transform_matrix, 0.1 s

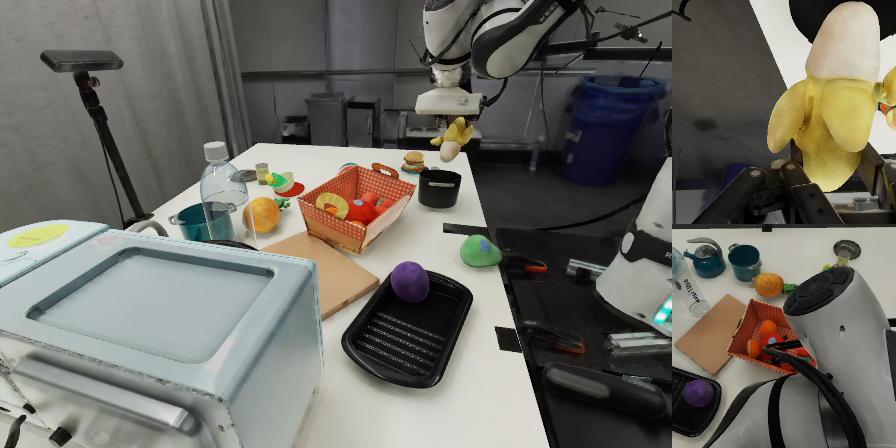R 320 -366 213, -23 -55 -80, 95 -29 -7, 43. Camera 412 573 434, 22 -84 -50, -97 -24 -3
matrix: 0.192 0.954 -0.231 0.320 0.780 -0.291 -0.554 -0.366 -0.596 -0.074 -0.800 0.213; gripper: 0.043

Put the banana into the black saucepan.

matrix: 0.190 0.954 -0.232 0.323 0.782 -0.290 -0.552 -0.361 -0.594 -0.076 -0.801 0.188; gripper: 0.004
